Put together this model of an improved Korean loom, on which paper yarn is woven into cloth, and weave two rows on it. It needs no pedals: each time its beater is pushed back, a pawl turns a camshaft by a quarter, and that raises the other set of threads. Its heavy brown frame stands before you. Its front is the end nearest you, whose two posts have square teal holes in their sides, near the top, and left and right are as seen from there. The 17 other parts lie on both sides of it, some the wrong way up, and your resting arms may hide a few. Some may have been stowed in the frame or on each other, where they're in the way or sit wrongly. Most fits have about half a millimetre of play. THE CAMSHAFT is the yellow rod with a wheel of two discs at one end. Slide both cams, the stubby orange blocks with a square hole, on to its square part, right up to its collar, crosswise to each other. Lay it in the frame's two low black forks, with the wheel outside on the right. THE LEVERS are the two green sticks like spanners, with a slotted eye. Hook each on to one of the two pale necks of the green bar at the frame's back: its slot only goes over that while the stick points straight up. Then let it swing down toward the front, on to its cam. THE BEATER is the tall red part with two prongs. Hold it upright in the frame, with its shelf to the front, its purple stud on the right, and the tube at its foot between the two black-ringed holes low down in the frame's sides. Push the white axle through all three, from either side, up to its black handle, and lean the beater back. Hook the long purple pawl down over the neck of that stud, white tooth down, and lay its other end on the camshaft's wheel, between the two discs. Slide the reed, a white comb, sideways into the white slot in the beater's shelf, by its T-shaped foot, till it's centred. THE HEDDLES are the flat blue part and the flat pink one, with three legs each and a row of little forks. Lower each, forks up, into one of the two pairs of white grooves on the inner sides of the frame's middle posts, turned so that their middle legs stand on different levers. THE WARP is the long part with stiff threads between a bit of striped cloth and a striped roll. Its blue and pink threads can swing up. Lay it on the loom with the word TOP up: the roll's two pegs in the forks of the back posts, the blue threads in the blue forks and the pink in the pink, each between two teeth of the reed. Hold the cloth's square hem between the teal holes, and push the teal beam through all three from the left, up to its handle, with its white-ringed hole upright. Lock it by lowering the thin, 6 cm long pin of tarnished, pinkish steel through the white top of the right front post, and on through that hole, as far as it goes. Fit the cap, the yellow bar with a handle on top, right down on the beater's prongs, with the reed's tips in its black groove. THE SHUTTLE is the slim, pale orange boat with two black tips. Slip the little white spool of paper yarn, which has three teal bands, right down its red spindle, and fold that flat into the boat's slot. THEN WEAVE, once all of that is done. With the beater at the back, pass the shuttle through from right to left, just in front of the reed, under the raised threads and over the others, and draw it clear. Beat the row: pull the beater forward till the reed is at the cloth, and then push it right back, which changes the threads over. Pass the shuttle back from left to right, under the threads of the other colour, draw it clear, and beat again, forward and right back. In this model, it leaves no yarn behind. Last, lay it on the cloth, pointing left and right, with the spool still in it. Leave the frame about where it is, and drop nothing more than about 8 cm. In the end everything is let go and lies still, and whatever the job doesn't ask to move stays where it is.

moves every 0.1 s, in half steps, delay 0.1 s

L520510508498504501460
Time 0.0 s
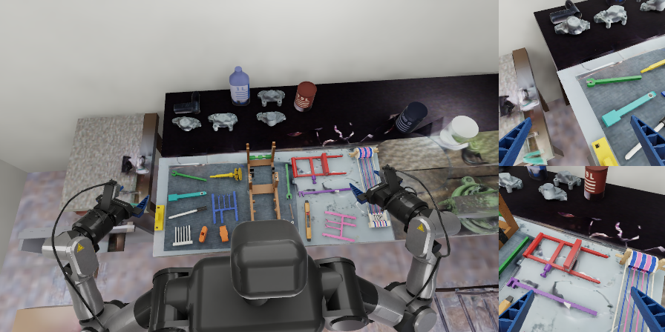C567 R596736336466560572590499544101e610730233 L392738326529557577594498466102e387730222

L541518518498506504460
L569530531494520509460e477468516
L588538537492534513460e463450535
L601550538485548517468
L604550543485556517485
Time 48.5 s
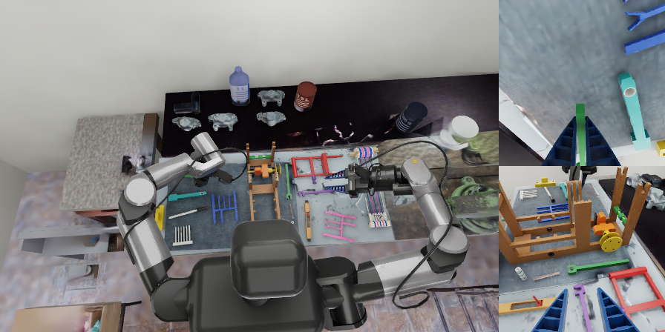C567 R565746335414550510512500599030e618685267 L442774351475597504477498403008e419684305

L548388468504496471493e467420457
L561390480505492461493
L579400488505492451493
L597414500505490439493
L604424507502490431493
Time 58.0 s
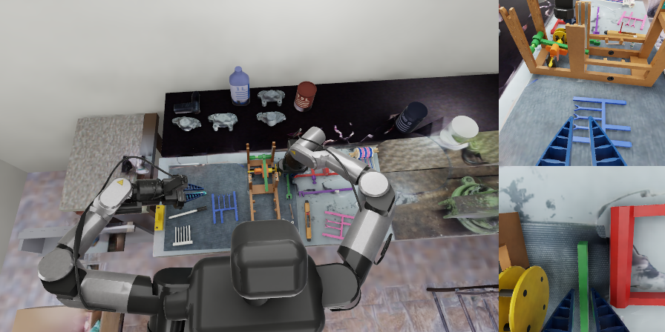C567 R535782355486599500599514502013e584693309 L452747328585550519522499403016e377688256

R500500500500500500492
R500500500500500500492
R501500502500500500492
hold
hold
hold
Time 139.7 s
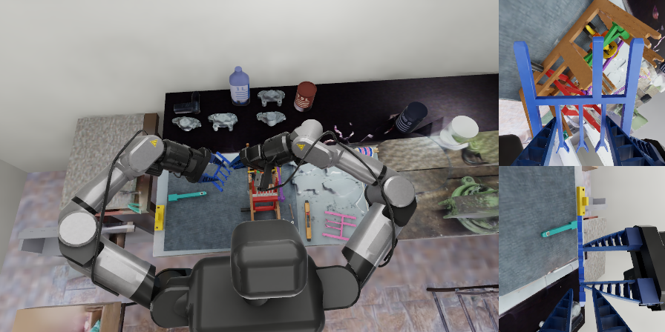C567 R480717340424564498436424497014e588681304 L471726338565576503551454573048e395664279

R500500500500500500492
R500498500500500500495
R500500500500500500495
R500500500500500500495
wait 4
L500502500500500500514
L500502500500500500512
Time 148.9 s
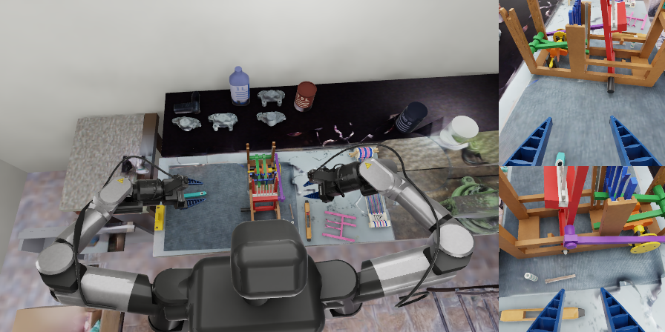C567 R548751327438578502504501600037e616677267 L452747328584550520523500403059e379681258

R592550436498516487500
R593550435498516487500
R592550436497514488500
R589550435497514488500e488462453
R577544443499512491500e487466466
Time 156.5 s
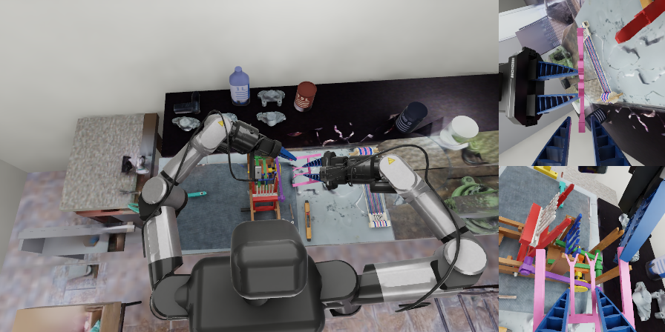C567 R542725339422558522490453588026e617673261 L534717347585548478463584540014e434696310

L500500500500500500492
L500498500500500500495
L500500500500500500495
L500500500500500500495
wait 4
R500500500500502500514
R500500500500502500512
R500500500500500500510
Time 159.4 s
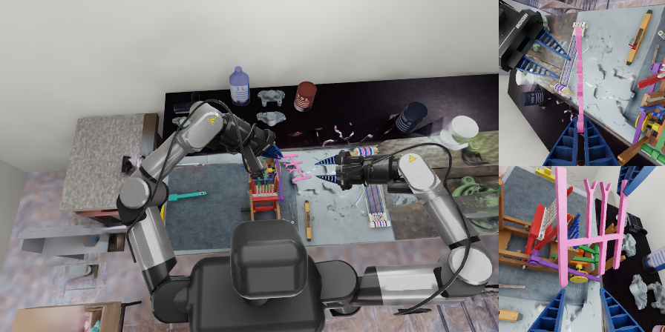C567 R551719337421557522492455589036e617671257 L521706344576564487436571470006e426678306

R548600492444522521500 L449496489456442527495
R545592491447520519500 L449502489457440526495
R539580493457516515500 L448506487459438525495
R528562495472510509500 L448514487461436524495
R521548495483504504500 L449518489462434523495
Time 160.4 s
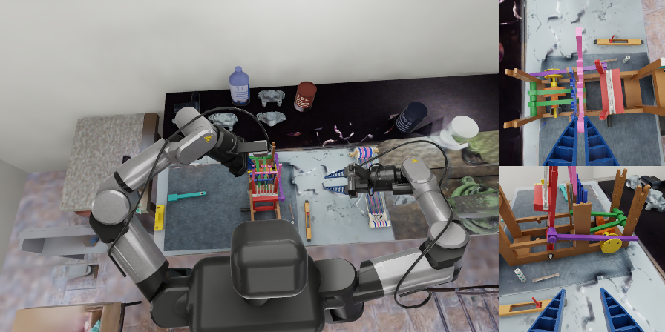C567 R565746335414550511512500599036e617682268 L498714338551586502503501400006e416662295

L496508498
hold
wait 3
L499500503
L498504504
L498508504
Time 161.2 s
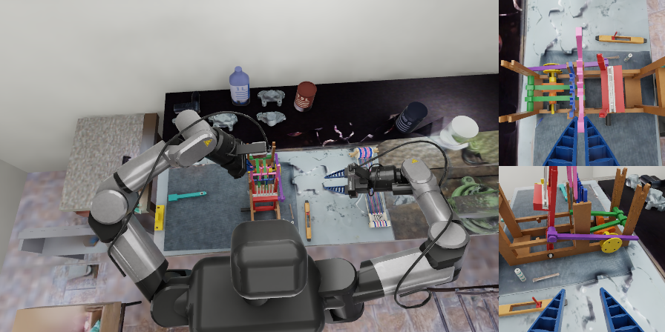C567 R565746335414550511512500599036e617682268 L497716338550586502506500400006e415664295

L499510503
L500510500
L499512498
L497514499
L498514501
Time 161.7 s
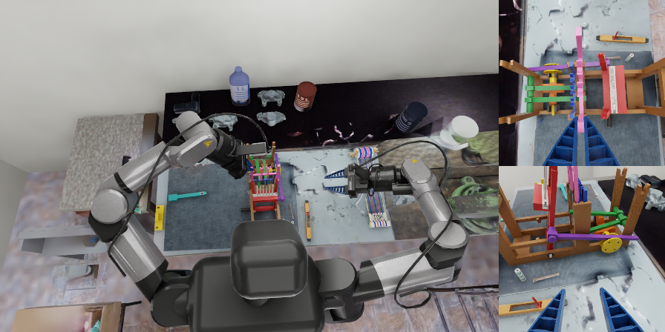C567 R565746335414550511512500599036e617682268 L497718338551586503505500400006e414664295

L498512501
L496510501
L500500500500500500495
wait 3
L497500499499500503495
L494498499499500506495
L494500499
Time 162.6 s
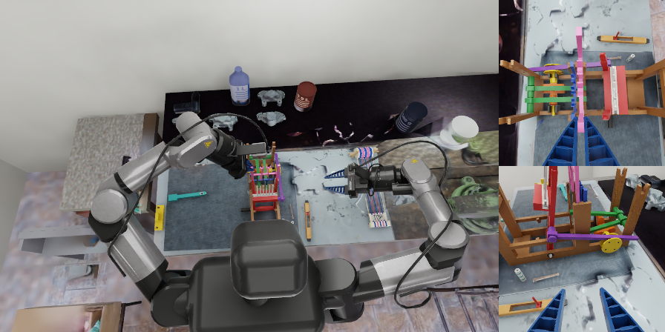C567 R565746335414550511512500599036e617682268 L498718338551586503506500400006e414665295

L497504499
L500508500
L500510500
L500510500
L499506498
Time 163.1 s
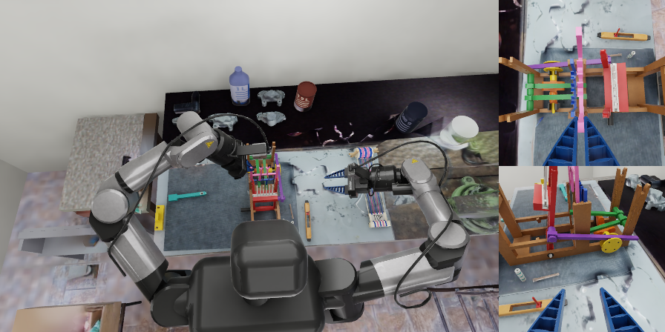C567 R565746335414550511512500599036e617682268 L497719338550587503506500400006e415664296

hold
hold
hold
L500518500
L500534500
L500540500
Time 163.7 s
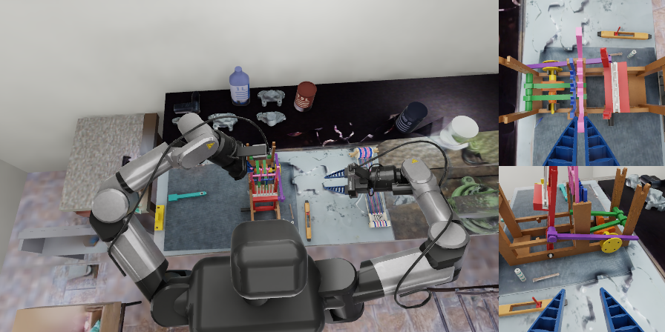C567 R565746335414550511512500599036e617682268 L497722338549587503506500400006e414665296

L497538499
L497534499
L497530499
L498522501
L498514501e493514504
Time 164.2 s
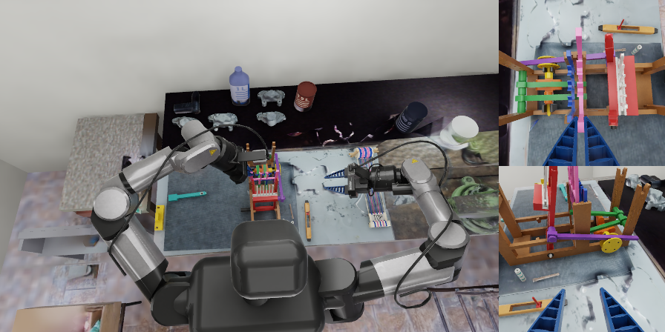C567 R565746335414550511512500599036e617682268 L497730338550587503506500400006e413668297

L498508501e494512502
L499504498
hold
hold
hold
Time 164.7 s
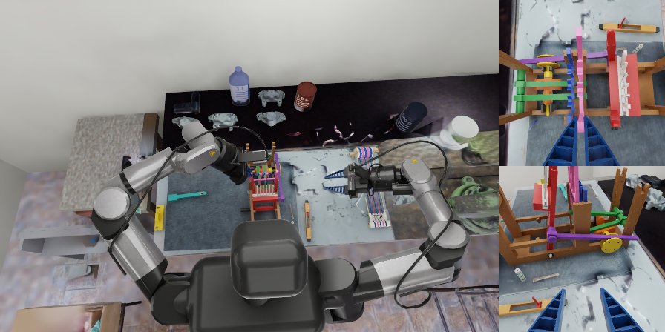C567 R565746335414550511512500599036e617681268 L497731338550587503506500400006e413670297

hold
R515494504511494491540 L498500501500500500514
R528486510524488482540 L500500500500500500508
R548482521543480471534 L500500500500500500505
R560486525552472463515
R568492529555466456506 L496490501
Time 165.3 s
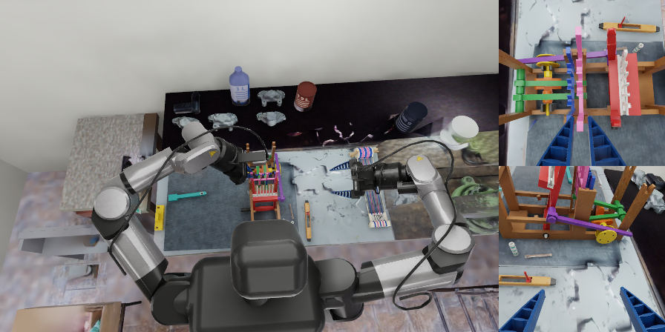C567 R572745337422561513499478598081e617679266 L497732338549587503506500400014e412670297

R569494531554462452500 L490480499
R572498531551460451500 L483466500
R571498530549456450500 L478458500
R571504530543452449500 L453488495503496491500
R571506530538450448500 L431524486505494482500
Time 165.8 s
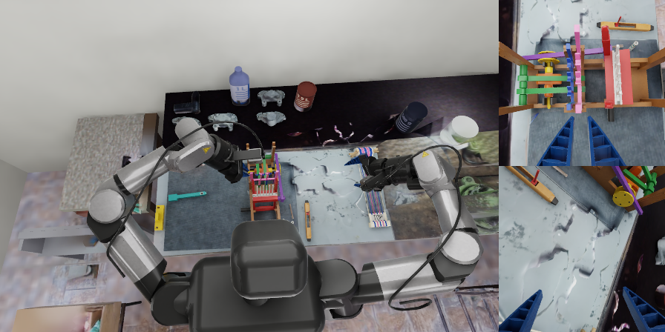C567 R591746343448583522448450569084e617676264 L492726338550586503506500400014e408669293

R571514530532448447500 L405552477504488471500
R566518530529446447500 L398556474504484459500
R566528530524444446500 L390560473501482456500e397558376
R565536529518442444500 L392560472501482456500e426548383
R554548524512450453500 L402554477502484463500
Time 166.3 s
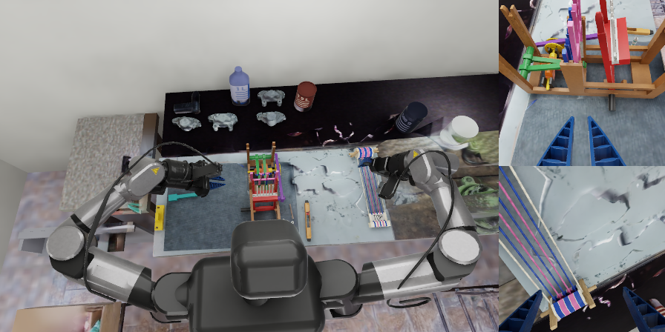C567 R611752350482594528405476520084e617676265 L469737332575565513515503401014e384679271

R546558518508458461500 L413552481497486471500
R527558508502474474500 L434538489498492482500
R511552502499486488500 L449530489497494492500
R503530501499494496500 L475512495
R502512499 L490506499
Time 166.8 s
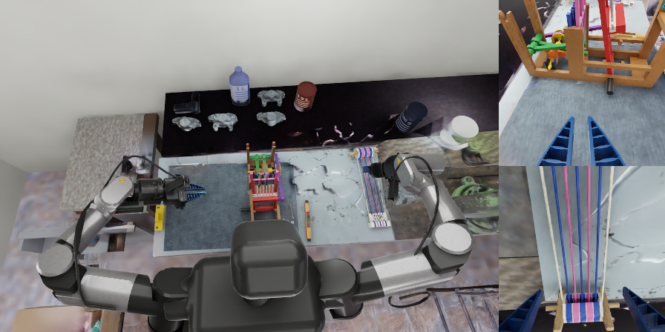C567 R619763353498595530400499494084e617679268 L453746328584550519521501402014e378683258

hold
hold
hold
R497516507
R497534509
R498546508
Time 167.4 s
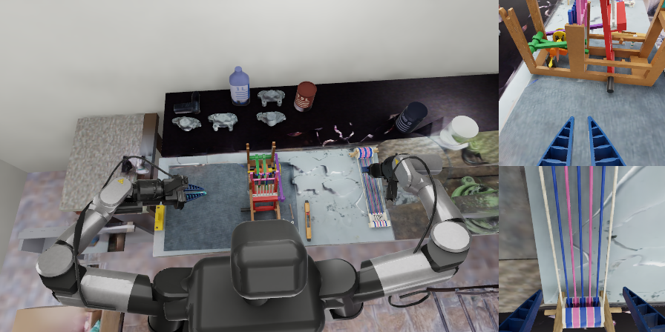C567 R619766354498595531400500493084e616680270 L452747328584550519522500402014e378683257

R500546507
R501540509
R501536509
R501524504
R500514500
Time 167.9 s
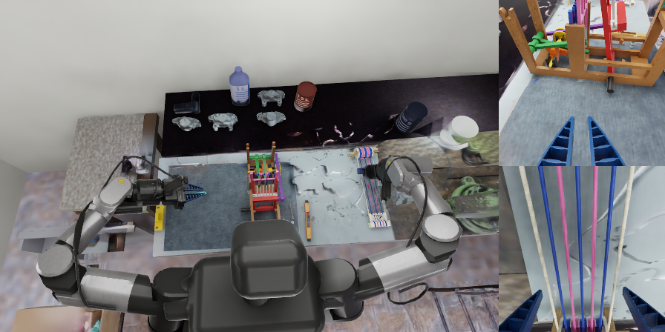C567 R619776357498595530400500493084e616684274 L452747328584550519522500403014e378683257

R503504501
hold
hold
hold
hold
R500502500500498500460
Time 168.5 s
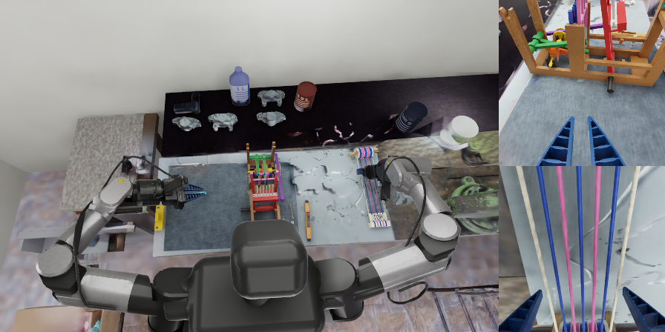C567 R619777357498595530400500493084e615685275 L452747328584550519522500403014e378683257

R500502500500498500460
R500500500500500500460
R500500500500500500460
R500500500500500500460
R500500500500500500460
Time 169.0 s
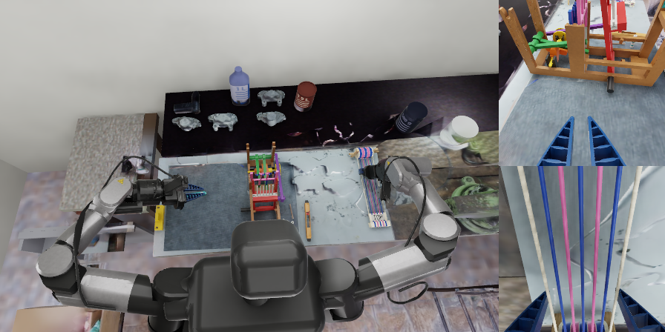C567 R619777357498595530400500492069e615685274 L452747328584550519522500403014e378683257

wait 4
R500476500
R500452500
R498416504
R496394505
R481380508
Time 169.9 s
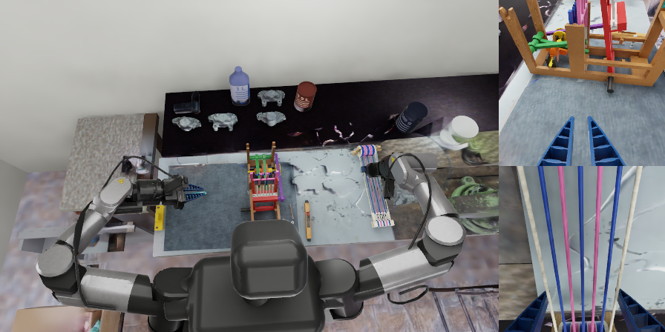C567 R619767356498596529400500492069e616681273 L452747328584550519522500403014e378683257

R466378506
R437390504502500499490
R420402503
R400418502500496500490
R392428500
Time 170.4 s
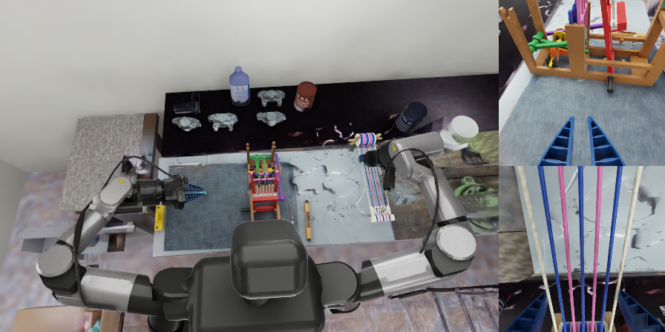C567 R605741355499596528400500494069e615675271 L452747328584550519522500403014e378683257

R384440499
R384448499500498500490
R380458497e472502552
R378462498500496500490
R374472496497496499490
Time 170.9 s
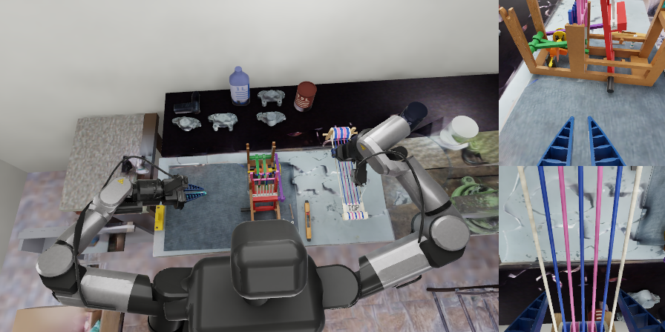C567 R580729354499596526400500495069e611674279 L452747328584550519522500403014e378683257

R376472494
R376472494
R376478494499496498490
R376484494
R376486494497498499490
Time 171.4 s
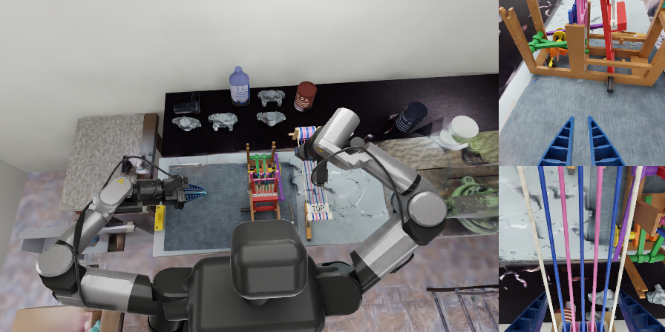C567 R545724352499597524400500494069e595666293 L452747328584550519522500403014e378683257

R377492493
R377496493
R392500493497500499490
R405502494
R433506497
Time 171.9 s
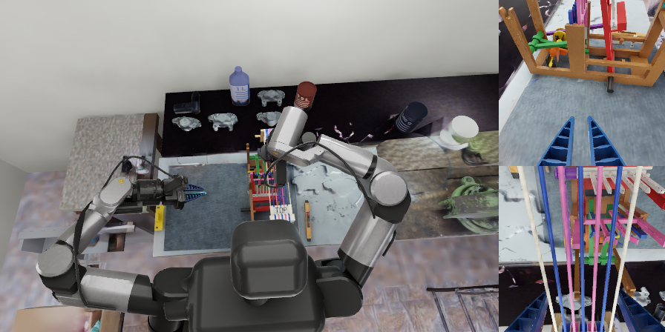C567 R515723351499598521400500494069e574662304 L452747328584550519522500403014e378683257

R450510497
R476506500e476488500
R491500501e489486495
R502496503
hold
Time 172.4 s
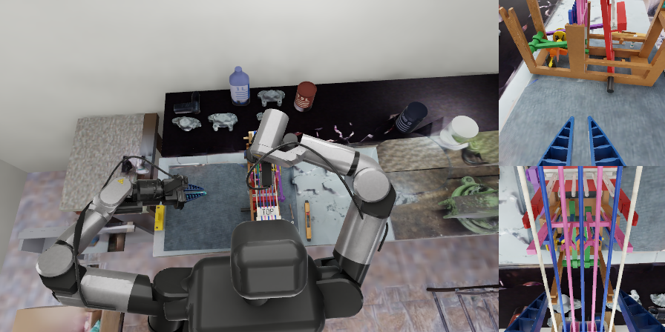C567 R507725350499598521400500494069e566660305 L452747328584550519522500403014e378683257

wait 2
R500502500
R500506500
R502508499
R503510501
R503512501
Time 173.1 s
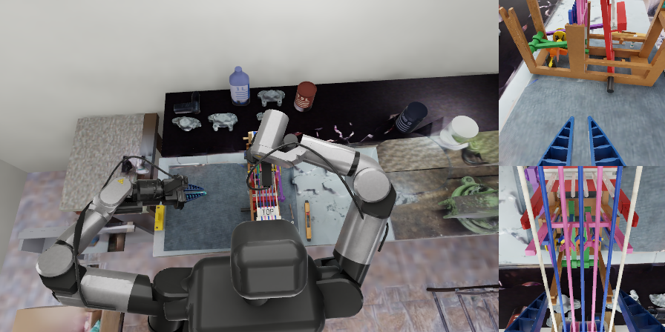C567 R507725350499598521400500494069e566660305 L452747328584550519522500403014e378683257

R503512501
R501512502e501494497
R501512502e499492496
R503508501
R502508499
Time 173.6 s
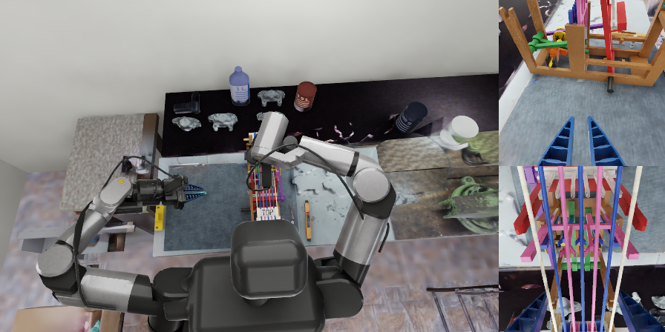C567 R507728350499598521400500494069e566660305 L452747328584550519522500403014e378683257

R500510500
R500510500
R502512499
R502512499
R503512501
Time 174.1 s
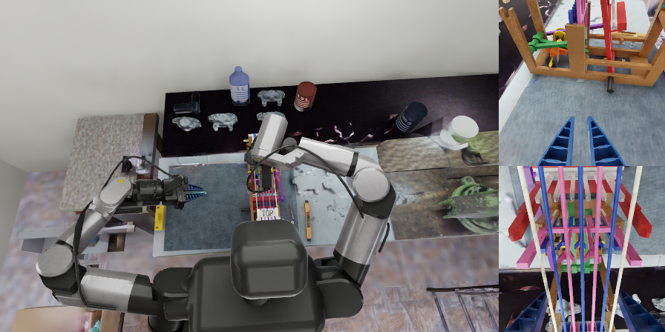C567 R507730350499598521400500494069e567660305 L452747328584550519522500403014e378683257

R501510502
R501512502
R500512500
R502512499
R500512500
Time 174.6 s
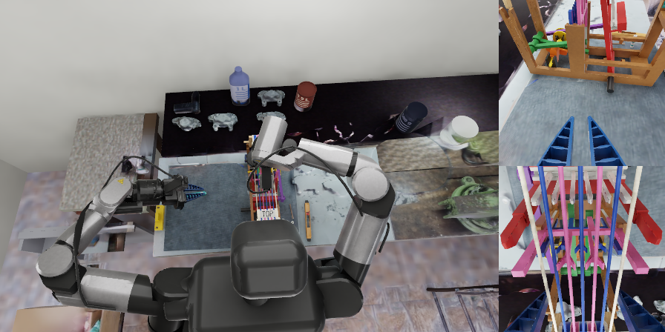C567 R507733350499598521400500494069e567661306 L452747328584550519522500403014e378683257

R500512500
R500512500
R500512500
R502512499
R502512499
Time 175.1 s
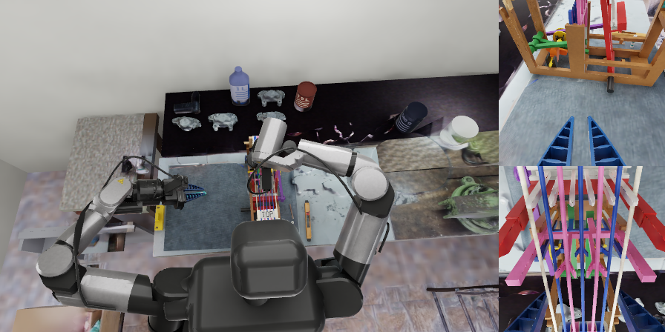C567 R507735350499598521400500494069e567662306 L452747328584550519522500403014e378683257

R500512500
R500512500
R500512500
R499514498
R499514498
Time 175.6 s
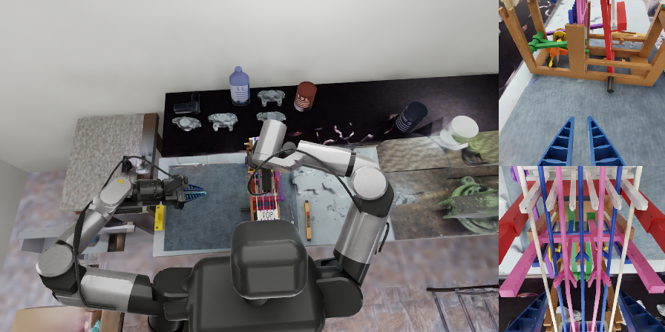C567 R507737351499598521400500494069e567663307 L452747328584550519522500403014e378683257

R499512498
R500512500
R500512500
R501512497
R499510498
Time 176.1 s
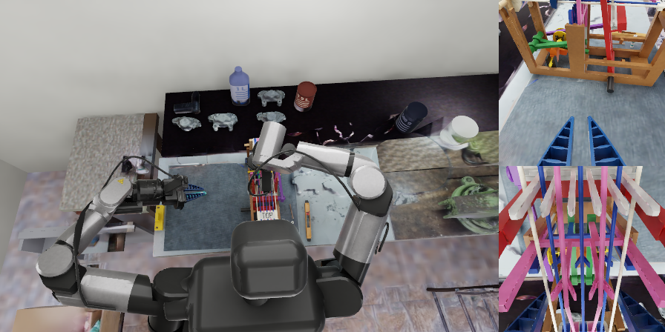C567 R507740351499598521400500494069e567664307 L452747328584550519522500403014e378683257

R500510500
R500512500
R500512500
R499512498
R499512498502500499490
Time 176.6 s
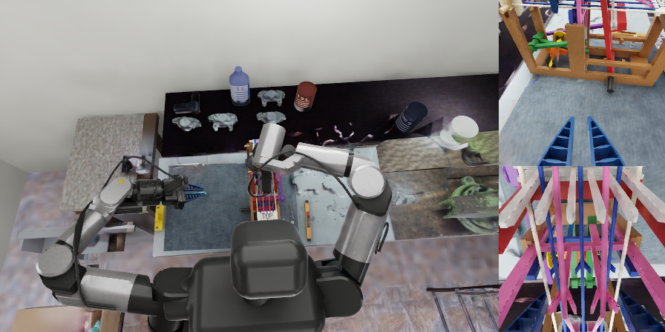C567 R507742351499598521400500494069e568665308 L452747328584550519522500403014e378683257

R499512498
R499508498
R500506500
hold
hold
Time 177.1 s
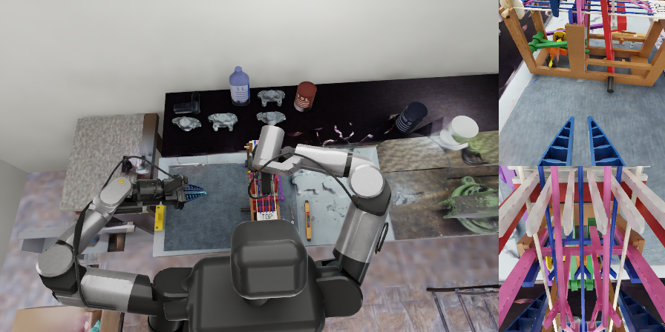C567 R507743350499598522400500494069e567665308 L452747328584550519522500403014e378683257

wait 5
R500500500500500500514
R500500500500500500508
R500500500500500500506
hold
hold
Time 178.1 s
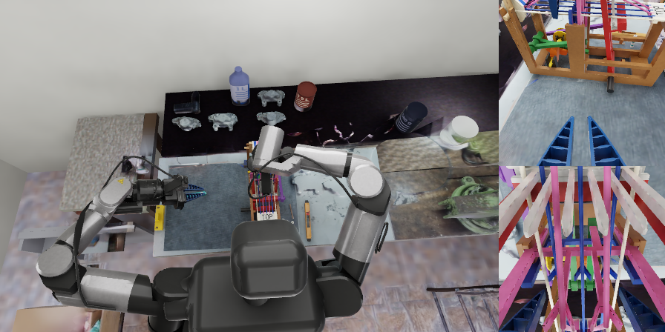C567 R507744351499598522400500494077e567665308 L452747328584550519522500403014e378683257

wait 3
R501478494
R501456490
R500424486
R500406483
R500436493
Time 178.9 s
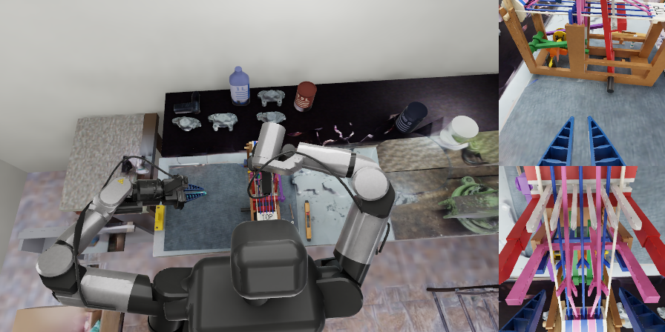C567 R508734347500598521400501494076e568662306 L452747328584550519522500403014e378683257

R498476501
hold
hold
R515490497501512512500 L478512503499500506526
R530484494500524522500 L456524506499502513526
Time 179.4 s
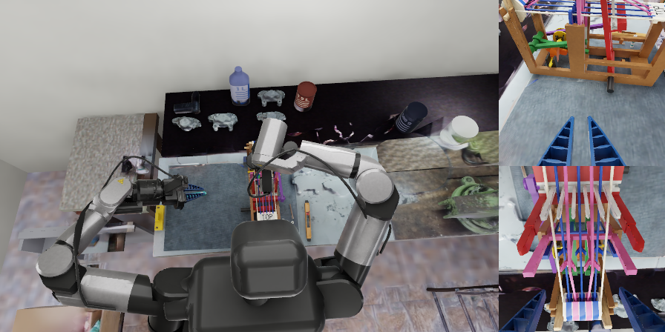C567 R508729347498597522400499496076e570659303 L451747328584551519522500403019e378683258

R553484489495538535500 L426542509495504535515
R565490485491548544500 L410552510491506554500
R579496485485558549500 L399554515491508566500
R583500483480558552500e623550422 L395556515490510574500
R585504484475558553500e612552412 L406548515492510563500
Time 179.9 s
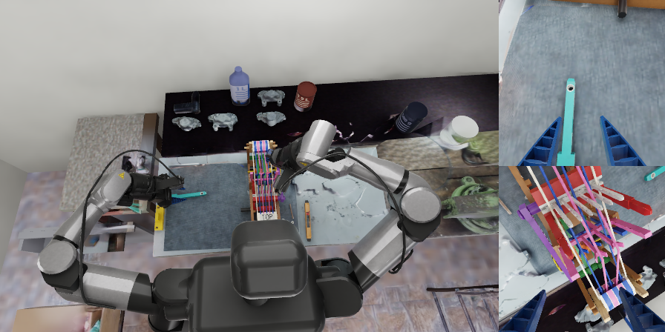C567 R520726344475595521410470531076e592662294 L431759329560579512519501402039e379682261

R584510482471558553500 L421540515492510549500
R585514484464556551500 L439534510494504531500e506520527
R588516484460554548500 L460524508497502514500e502520513
R589522486457552548500 L479514502
R589528486453550548500 L496506501
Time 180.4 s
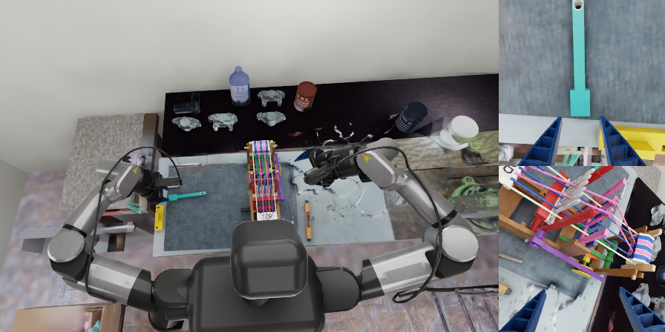C567 R541727339439578515463455581076e614672270 L411770332526596504514501401039e381685268

R589540486447546547500
R591550485444542545500
R578562486450532536500
R564570488459524528500
R537564490473514518500
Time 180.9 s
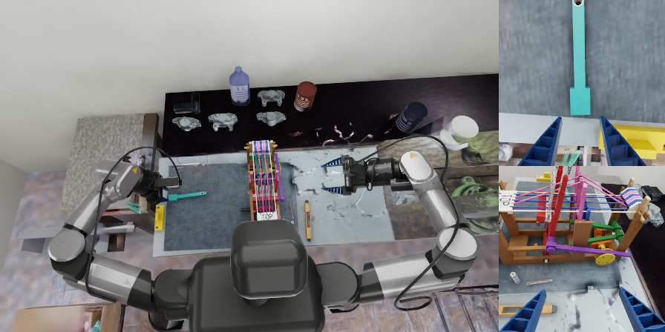C567 R561737336417554512507490599076e617677265 L411770332526597504514500401039e381686269

R520558494486506507500
R505530497493502504500
R502510499
hold
hold
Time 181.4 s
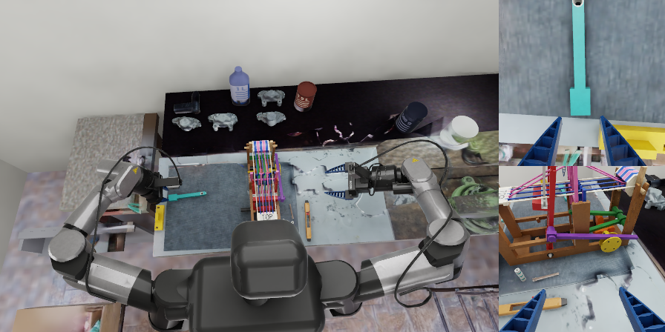C567 R565746335414550511513500599076e617680270 L411770332526597504513500401039e381686269

hold
L501516502
L504532502
L507544500
L506546498
L506540498
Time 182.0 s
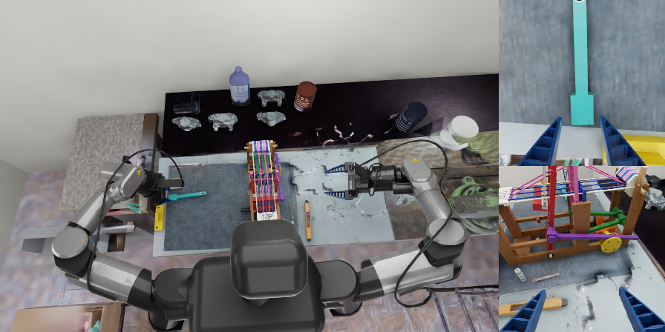C567 R565746335414550511513500599076e617680270 L412776333526597504513501401039e382688270

L507534500
L504524499
L502514499
L500506500
hold
